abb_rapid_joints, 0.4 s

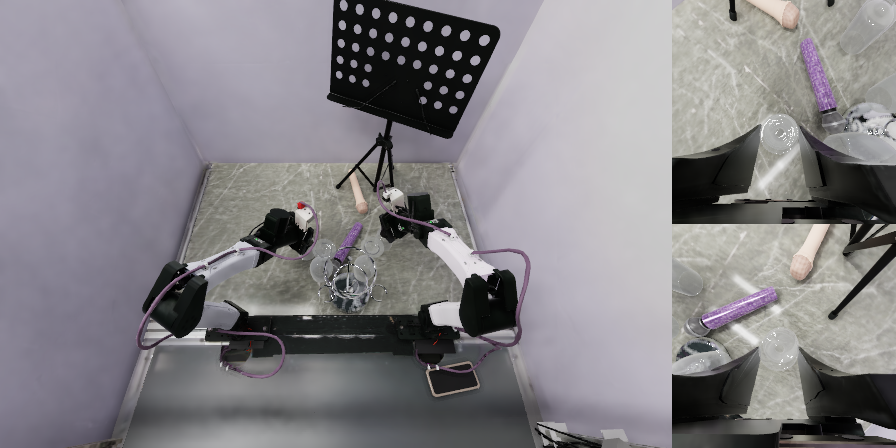R joints 11 75 47 -20 -20 -16, 313 -193 134, 56 45 -70, 60 -80 -3, 55. L joints -32 77 38 2 12 8, 291 93 117, 58 -59 -57, -71 -70 0, 55. Camera -187 9 969, 53 -2 -85, -1 -100 2
T_ROB_R: MoveAbsJ [11.4,74.7,47.2,-20.4,-19.6,-16.5], vmax, fine, tool0;
T_ROB_R: g_MoveTo 54.8;
T_ROB_L: MoveAbsJ [-31.8,76.6,37.7,2.0,11.9,8.0], vmax, fine, tool0;
T_ROB_L: g_MoveTo 54.8;

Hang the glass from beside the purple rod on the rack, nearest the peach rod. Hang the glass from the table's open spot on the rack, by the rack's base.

T_ROB_R: MoveAbsJ [11.3,73.0,48.8,-23.6,-19.8,-16.7], vmax, fine, tool0;
T_ROB_R: g_MoveTo 13.5;
T_ROB_L: MoveAbsJ [-31.7,75.3,42.5,-2.8,12.2,8.4], vmax, fine, tool0;
T_ROB_L: g_MoveTo 14.1;
